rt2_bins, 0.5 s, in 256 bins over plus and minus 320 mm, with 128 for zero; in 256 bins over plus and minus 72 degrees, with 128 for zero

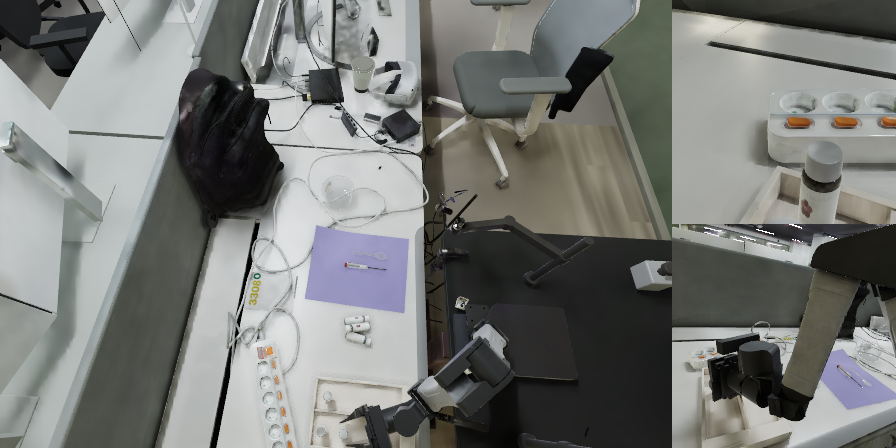R 377 262 44, 91 33 -24, 35 -94 2, 52. Camera 415 208 1155, 2 -45 -89, -100 -6 0

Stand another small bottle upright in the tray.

0 120 124 130 128 128 128 76
